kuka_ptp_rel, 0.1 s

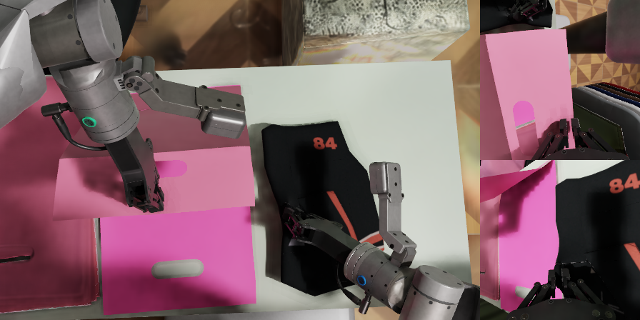R joints 27 63 -84 -132 101 -10 -31, 278 -26 84, 50 60 -62, 9 -75 -65, 9. L joints -137 38 139 -104 -69 44 -80, 267 154 280, -46 -20 -86, -87 -8 48, 7. Camera 166 52 985, 21 0 -98, 1 -100 0

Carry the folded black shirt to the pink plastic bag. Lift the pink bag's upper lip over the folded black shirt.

R: PTP_REL {A1 -0.06, A2 0.01, A3 -0.02, A4 0.03, A5 -0.03, A6 -0.01, A7 0.04}
R: GRIP(0.0)
L: PTP_REL {A1 0.02, A2 -0.04, A3 0.06, A4 0.14, A5 -0.05, A6 0.01, A7 -0.04}
L: GRIP(0.0)
